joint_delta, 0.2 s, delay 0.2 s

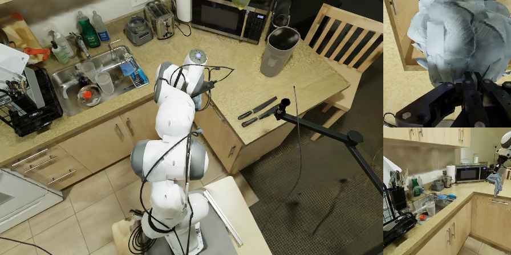R joints -3 5 -26 -117 21 136 -48, 574 -271 286, 34 4 -94, -12 99 0, 6. Camera -143 -4 1306, 42 -18 -89, -39 -92 0

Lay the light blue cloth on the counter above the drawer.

R373647476695595392345494
